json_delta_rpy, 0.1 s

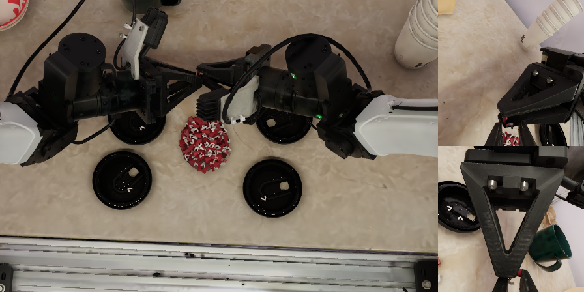R 305 10 85, 33 88 -33, 70 0 71, 13. L 293 34 90, 29 -89 -36, -63 -46 63, 18. Camera 1 6 860, 24 -2 -97, -1 -100 1

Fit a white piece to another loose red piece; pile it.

{"right": {"position": {"x": -2.4, "y": 0.6, "z": -0.9}, "rotation": {"roll": -1.2, "pitch": 3.3, "yaw": -0.9}, "grip": 0.10}, "left": {"position": {"x": -9.7, "y": 7.8, "z": -0.2}, "rotation": {"roll": 2.2, "pitch": 1.5, "yaw": 0.0}}}
